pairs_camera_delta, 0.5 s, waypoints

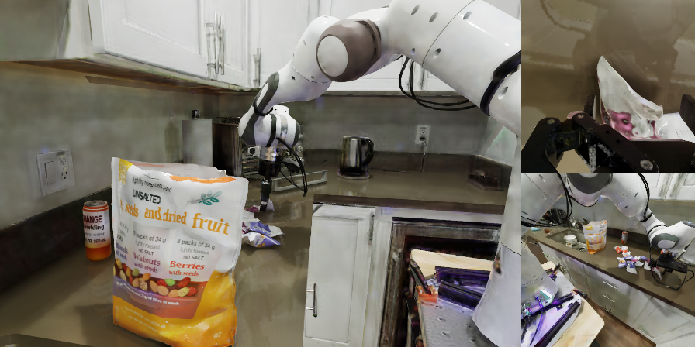R 9 117 1062, -13 97 20, -4 19 -98, 82. Camera 366, 1 -98 -21

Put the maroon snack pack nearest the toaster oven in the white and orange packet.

position x=-6 y=+14 z=+10 rotation rx=+1.1 ry=+0.1 rz=+0.9 grip=-1
